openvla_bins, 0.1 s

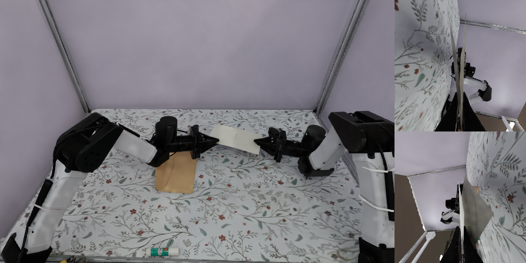R 220 40 814, -97 -17 19, -4 84 53, 7. L 65 36 805, 98 -5 20, 6 -86 -51, 4. Camera 646, -2 -76 -65

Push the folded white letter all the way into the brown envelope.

135 128 129 128 129 129 44 128 128 128 129 128 127 3
